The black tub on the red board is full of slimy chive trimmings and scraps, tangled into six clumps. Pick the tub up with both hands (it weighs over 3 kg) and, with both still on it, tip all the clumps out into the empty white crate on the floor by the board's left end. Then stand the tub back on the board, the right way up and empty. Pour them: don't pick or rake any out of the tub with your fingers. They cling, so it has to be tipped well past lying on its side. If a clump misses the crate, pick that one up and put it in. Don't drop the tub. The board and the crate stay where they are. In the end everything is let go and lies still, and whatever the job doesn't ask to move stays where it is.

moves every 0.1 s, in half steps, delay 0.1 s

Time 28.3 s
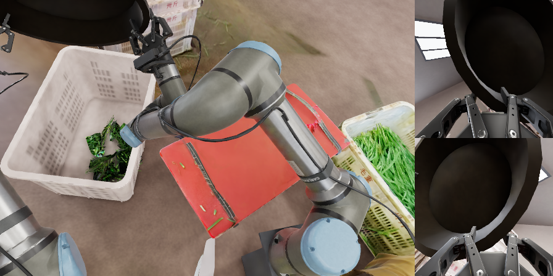C559 R465630430453457577577437512063 L368629420531456584578562504061

R519510481480498499490 L520510483479500497490
R519508479480500499490 L520510483479498497490
R521510481480500499490 L522510483479498497490
R521510479480500501490 L522510483479498497490
R521510479480498499490 L522510483479500495490
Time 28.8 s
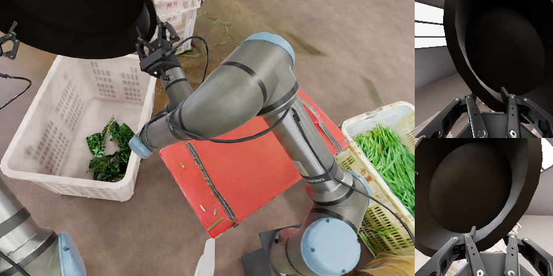C559 R469632427453469583576439520063 L373632417530467590579561495061

R521508479480498499490 L522510483479500495490
R521508479480498499490 L521510481479500495490
R519510479480498501490 L521510481479500497490
R521508479480498501490 L521510481479500497490
R512504486488498502490 L514506488486498498490
